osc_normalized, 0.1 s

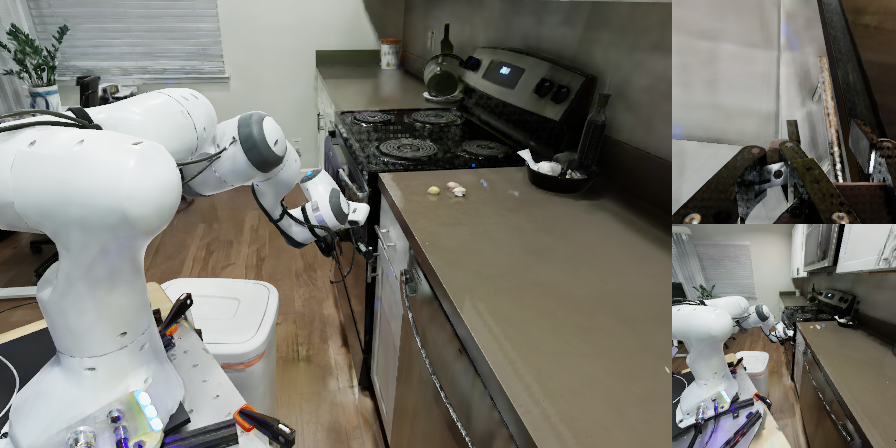R 734 297 -261, 48 -19 -86, 34 94 -1, 41. Camera -30 -498 445, 55 69 -47, 78 -62 0

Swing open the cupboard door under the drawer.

[0.000, 0.000, 0.000, 0.005, 0.005, 0.002, 0.97]
